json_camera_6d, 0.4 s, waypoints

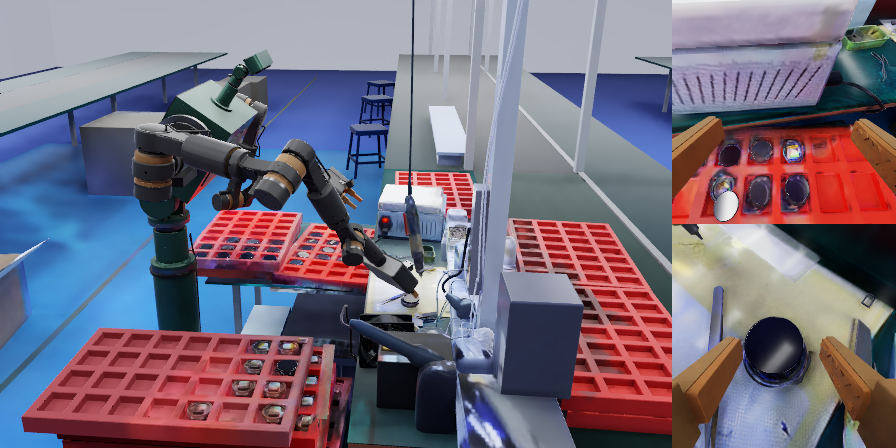R 194 179 1727, 55 57 61, 57 28 -77, 42. L 70 -76 2256, 77 63 0, -28 33 -90, 72. Camera 810, 0 -94 -34
{"right": {"position": [0.194, 0.179, 1.727], "rotation": [0.609, -0.774, 0.173, 0.570, 0.276, -0.774], "gripper": 0.042}, "left": {"position": [0.070, -0.076, 2.256], "rotation": [0.569, -0.700, -0.433, -0.277, 0.333, -0.902], "gripper": 0.072}}

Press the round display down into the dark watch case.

{"right": {"position": [0.203, 0.177, 1.735], "rotation": [0.614, -0.771, 0.166, 0.569, 0.287, -0.771], "gripper": 0.038}, "left": {"position": [0.068, -0.073, 2.259], "rotation": [0.561, -0.699, -0.443, -0.286, 0.338, -0.897], "gripper": 0.072}}
